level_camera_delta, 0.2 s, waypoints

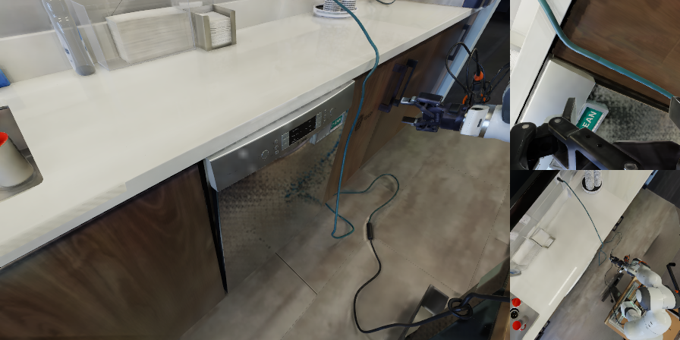R 472 400 714, -71 23 67, 48 85 22, 88. Camera 296, 0 68 73, 100 -1 0

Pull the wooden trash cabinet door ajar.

R526499531507503481500
